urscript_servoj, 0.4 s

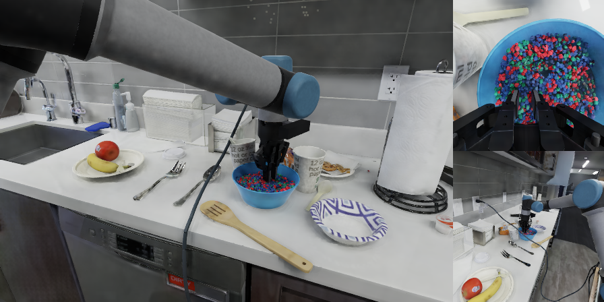R joints -197 -56 77 -111 -90 81, 713 -73 58, 0 0 -100, -99 14 0, 18. Camera 153 -386 390, 71 59 -39, 64 -77 -1
servoj([-3.4313, -0.9707, 1.3451, -1.9426, -1.5739, 1.4188])
rq_move(200)

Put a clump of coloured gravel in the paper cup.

servoj([-3.4315, -0.9707, 1.3454, -1.9428, -1.5740, 1.4239])
rq_move(254)
